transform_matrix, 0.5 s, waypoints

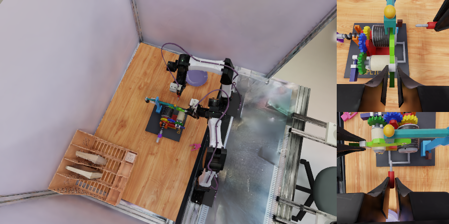R 313 -176 191, -10 71 -70, 99 2 -11, 11. L 233 -95 153, 92 1 -39, 2 -100 1, 13. Camera 214 303 1349, 10 -28 -95, -94 -34 0
right matrix: 0.064 0.993 -0.096 0.313 0.708 0.023 0.706 -0.176 0.703 -0.114 -0.702 0.191; gripper: 0.011
left matrix: 0.387 0.020 0.922 0.233 0.022 -1.000 0.013 -0.095 0.922 0.015 -0.388 0.153; gripper: 0.013

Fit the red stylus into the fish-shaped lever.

right matrix: 0.063 0.994 -0.087 0.314 0.712 0.016 0.702 -0.176 0.699 -0.107 -0.707 0.191; gripper: 0.000
left matrix: 0.397 0.022 0.918 0.234 -0.001 -1.000 0.024 -0.091 0.918 -0.010 -0.396 0.151; gripper: 0.000
